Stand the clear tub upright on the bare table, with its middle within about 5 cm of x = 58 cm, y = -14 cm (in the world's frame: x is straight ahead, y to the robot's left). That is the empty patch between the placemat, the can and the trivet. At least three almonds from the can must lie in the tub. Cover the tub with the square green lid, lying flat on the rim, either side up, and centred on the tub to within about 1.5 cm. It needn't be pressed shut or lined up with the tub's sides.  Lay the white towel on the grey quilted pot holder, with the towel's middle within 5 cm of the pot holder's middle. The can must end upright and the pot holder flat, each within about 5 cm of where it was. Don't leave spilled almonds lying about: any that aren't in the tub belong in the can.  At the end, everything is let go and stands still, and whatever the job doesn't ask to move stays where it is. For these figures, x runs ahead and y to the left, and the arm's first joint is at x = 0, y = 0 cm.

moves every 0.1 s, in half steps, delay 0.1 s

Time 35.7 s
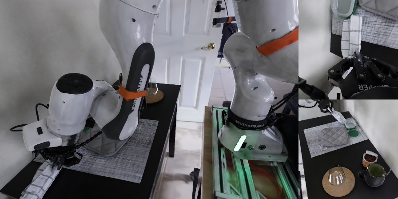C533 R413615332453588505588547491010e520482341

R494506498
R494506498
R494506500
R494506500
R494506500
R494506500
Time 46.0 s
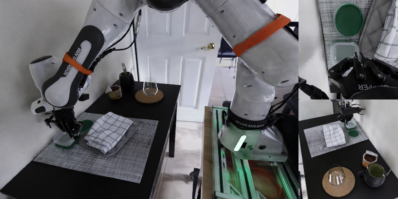C533 R407626374500600499596499472008e507496371

R498480499502500501492
R501456498502500501492
R510432514
R522412530
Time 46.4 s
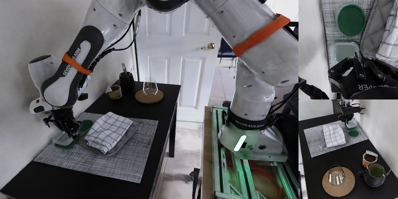C533 R405624375499600499596501472008e507496371

R536416543
R550426552
R553450538498498493492
R550468521498496493492
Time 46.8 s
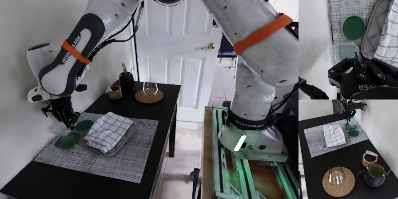C533 R405616381497600501595503470008e510492372

R543478504498496493492
R538480493498494493492
R534480492497494495492
R532478493497494495492
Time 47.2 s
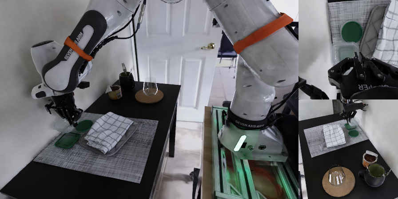C533 R407615383498600501595502469008e511490373

R527478494497496495492
R521482494
R512490496
R505498497
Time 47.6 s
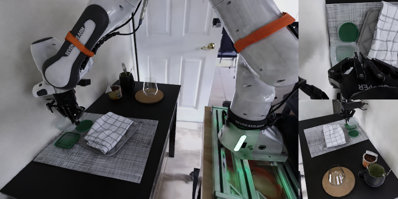C533 R410612383500600501596500472008e513488373

R500504500
R496506501
R494506500
R492504498
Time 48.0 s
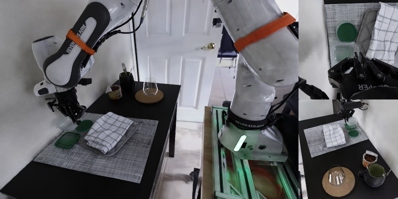C533 R411612383501600500596499472008e514487373

R492504498
R492504498
R494504500
R493504502
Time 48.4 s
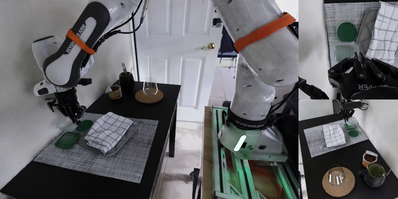C533 R411612382501600500596499471008e514487373

R493504502
R510504528500504500492
R527502553500508500492
R554500598499514502492
R580498629501516503492
R604494645501520503492
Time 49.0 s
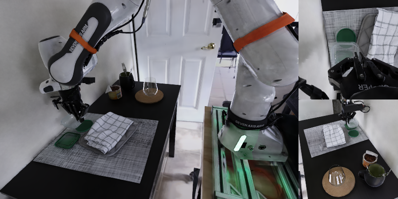C533 R414613390501600499594498467008e515486376

R620488647503520503492
R633486634503520503492
R643486622503520503492
R652490609503520503492
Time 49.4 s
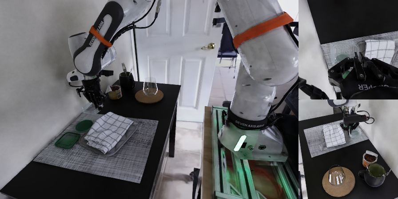C533 R429615414501600499590498457008e522482383

R659492600503520503492
R650506587503518503492
R641518576501516503492
R599542545501510503492
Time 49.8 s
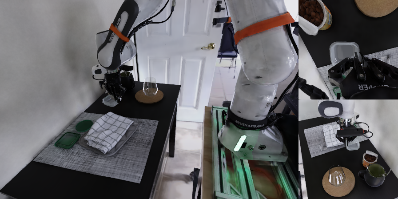C533 R450617431502600499585498448008e529478388

R559560519503504503492
R525558500
R507554492
R500534494
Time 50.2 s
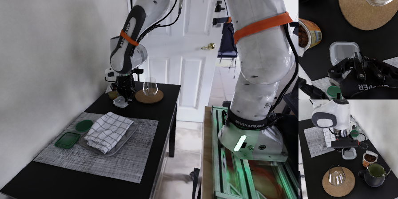C533 R460624436501600499583498445008e531478391

R499518497
R498504499
hold
R499502497503500503528
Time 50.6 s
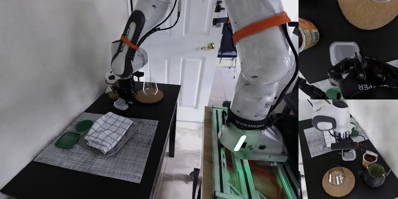C533 R460627436501600499583498445008e529480392

R499502497503500503528
R501502498502500501527
R503500499502500501519
R504498501502500501510
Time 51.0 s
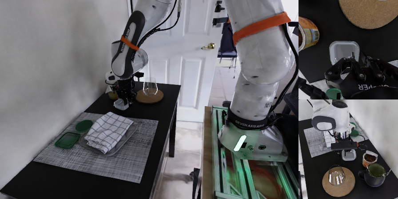C533 R460627435500600499584500445030e529480392

R503498503
R504498501
R504496501
R502496501
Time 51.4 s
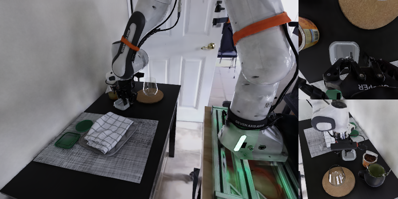C533 R460628435500600500584500445036e529480392

R500496500
R501496498
R501496498
R501496498
R500496500
R502496501
R502468501
R502442501
R495414509498506499488
R493396516497510497488
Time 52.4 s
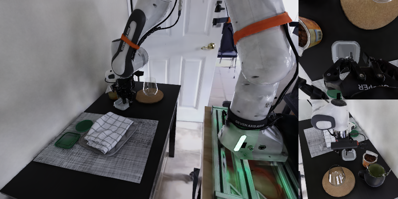C533 R459624436499600501584502445035e531478391

R479412539496536499490
R463434562493560502500
R446466581492576504500
R434490594491584503500
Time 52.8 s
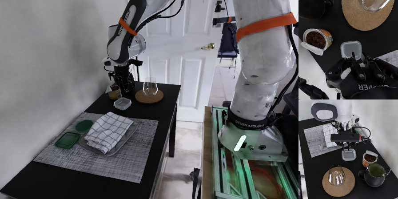C533 R455610442496600501573504431024e535474388

R423506601491588501500
R415518607491588501500
R410522607491588501500
R408524609491588503500
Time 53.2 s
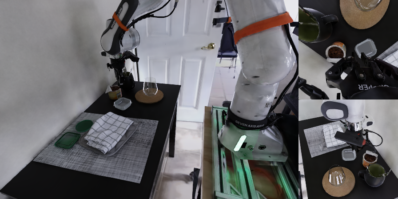C533 R447606456493600501537504407024e531479392

R416524595491576501500
R427524581491564501500
R449524553494542500500
R467524531494524498500
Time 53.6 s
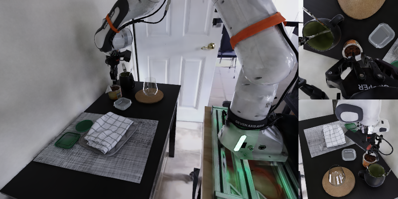C533 R438606469490599502501502400024e524488397

R480522515495514496500
R487520506495508496500
R492518504495506496500
R494518504495504496500
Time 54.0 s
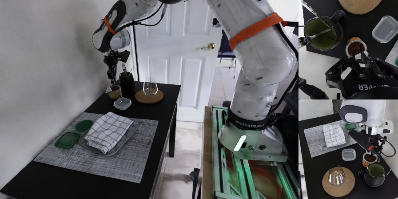C533 R435607472490599502494502400024e522491398

R494516504
R494512506
R497508503
R497502501
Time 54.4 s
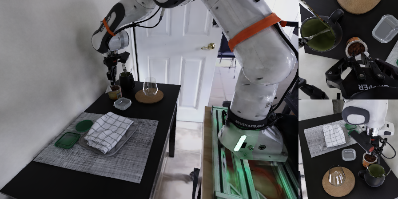C533 R434609472492600501493500400024e520493399

hold
R503494499
R503496499
R505496497
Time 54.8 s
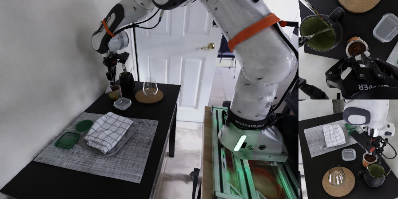C533 R434609473492600501493500400024e520494399

R505498497
R505498497
R503498497
R503498497
R503498497
R503516497500480500506
R503536497500460500506
R503554499500462500505
R499566504499474502500
R492570510501484503500
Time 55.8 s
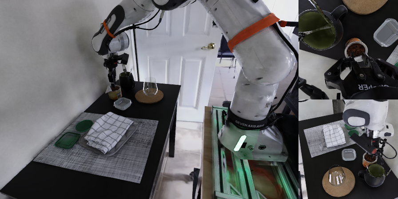C533 R435612471493600499504499400030e520495400

R483566513503490503500
R479556514503492505500
R478544516504492506500
R480536517504492506500
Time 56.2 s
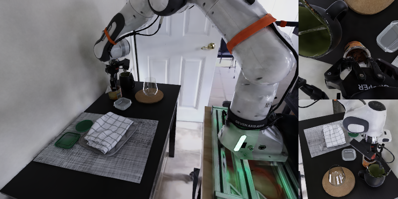C533 R436621471494600498507498400030e518499402

R480532517504494506500
R484526516503494505500
R487520515503494505500
R489518513503494505500
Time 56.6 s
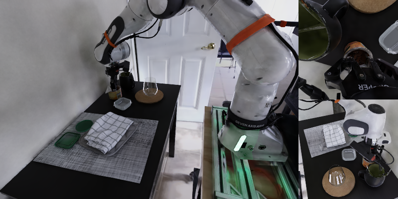C533 R435623471494600498507498400030e517501402

R492516512503494505500
R492516512503494505470
R492518512503494505470
R492518510503494505472
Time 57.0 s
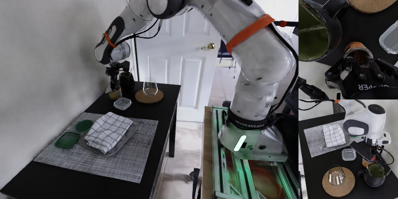C533 R435623471494600498507498400023e517501402

R491518508503494505482
R491518508503494505483
R491518508503494505483
R497500510503494503483
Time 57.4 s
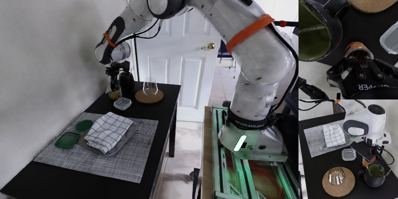C533 R435624471493600498508499400017e518501403

R503482509
R506456508
R506430506
R505412504
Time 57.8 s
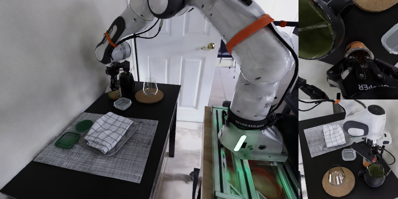C533 R435623472491600499509499400017e518500403

R507402498
R513422494
R516446490
R520468490
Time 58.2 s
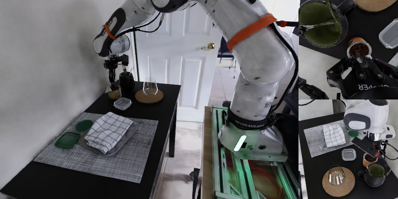C533 R433613474489599500510501401017e520497402

R520482490497500495490
R520484490497500495490
R518482491
R513482494
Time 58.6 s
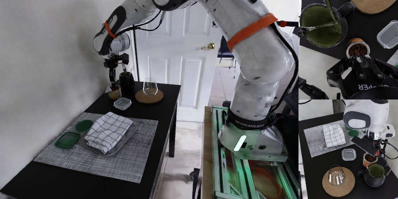C533 R434612473490600499510500401017e521495402

R506486496
R503494497
hold
R498504499
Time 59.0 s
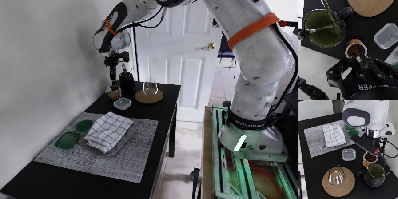C533 R436609473491600499511500401017e522493401

R497506501
R495504503
R494502504
R494502504
R494502504
R494502504
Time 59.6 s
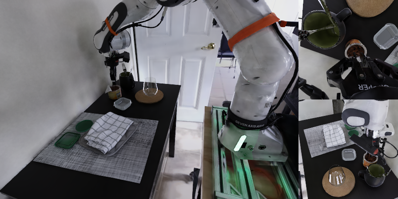C533 R436609472491600498510499401017e522493401

R494502504
R510504476503488499490
R524506447503474497490
R547508400504454493490
R571506361504438493490
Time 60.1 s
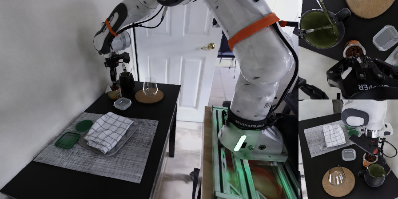C533 R437611469493600499516500401017e523492400

R585510343503430490490
R593514339503426490490
R577542380504446495490
R558572424503466499490
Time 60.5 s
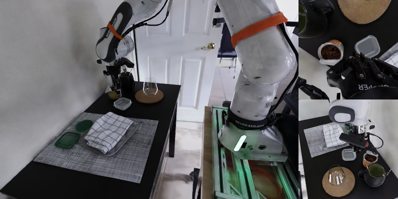C533 R445615449500600499545499411017e525484394

R539578464501482503490
R525576489501490503490
R510552501501492503490
R503530505501494503490
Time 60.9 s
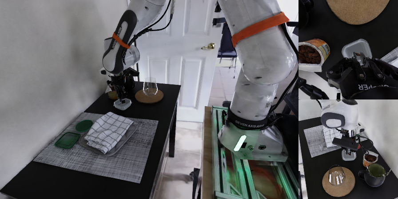C533 R451625441501600499553499415017e525483393

R499512508501494503514
R497502510501494504511
R497500510501494504511
R498500508501494503500
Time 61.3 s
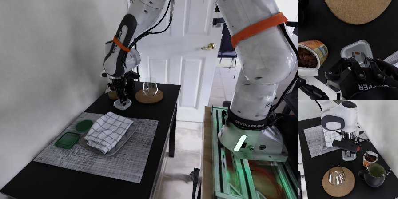C533 R451628441501600499553499415026e524485393

R500474506
R501446504
R493406516500494500500
R489374528498492499500
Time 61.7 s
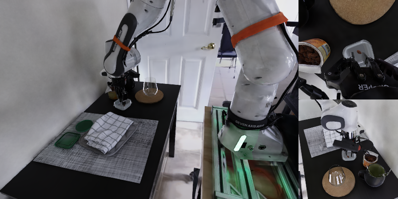C533 R450626443499600500555501417028e525484393

R471386562499470496500
R454412595502450492500
R441452615503438490500
R431486622503436490500
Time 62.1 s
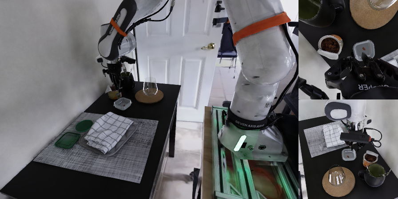C533 R445609453499600503568503426028e528481393

R432510606501446490500
R438522587501456492500
R453524554498472493500
R468516527497486495500
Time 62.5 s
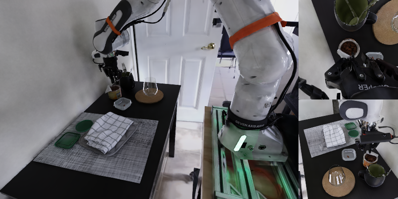C533 R438607468501600506585502447028e525489400

R480508508497494497500
R489502501497496497500
R495500496
R497500495
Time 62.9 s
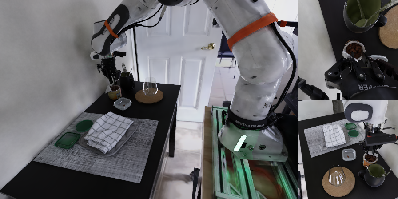C533 R435609471501600506587502451028e522494402

R497502497
hold
hold
hold
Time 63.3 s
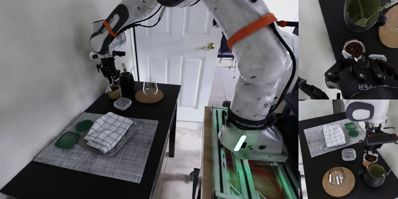C533 R435609470502600505587500451028e522495403

hold
hold
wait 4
R500508513500500500490
R497518528500500500490
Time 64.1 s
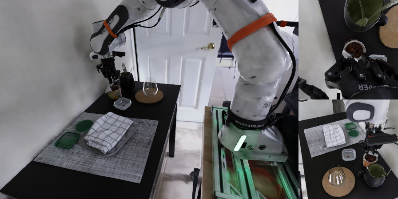C533 R435609471502600504587500451027e522495403

R498534533500500500492
R496548532
R494558523
R491560516
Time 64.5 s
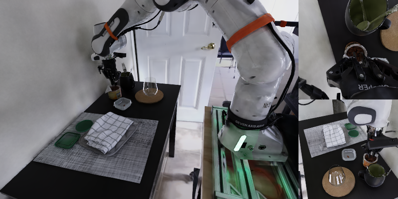C533 R435613474503600504587499451018e521498405

R490556511
R488550511
R486540510
R488532511
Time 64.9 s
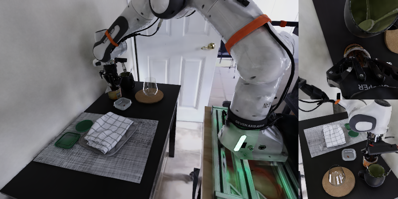C533 R436621474504600503587497451018e519503407

R488526511
R488524511
R491520510
R493518508
